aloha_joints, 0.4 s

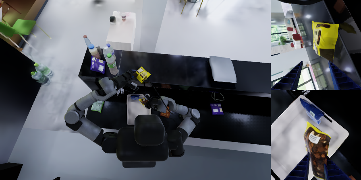R joints -52 -56 36 -134 -65 86 -56, 337 -77 192, 31 38 -87, 70 -71 -6, 29. L joints -112 82 -74 -109 -82 -39 -21, 500 46 489, 59 -63 -50, -35 36 -86, 61. Camera 54 54 1281, 36 -2 -93, -1 -100 1
[-1.952, 1.428, -1.286, -1.895, -1.436, -0.678, -0.363, 0.59, -0.908, -0.973, 0.628, -2.344, -1.139, 1.500, -0.983, 0.28]

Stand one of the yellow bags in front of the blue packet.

[-1.952, 1.428, -1.286, -1.895, -1.436, -0.678, -0.363, 0.59, -1.166, -0.648, 0.946, -2.048, -1.034, 1.570, -1.218, 0.25]
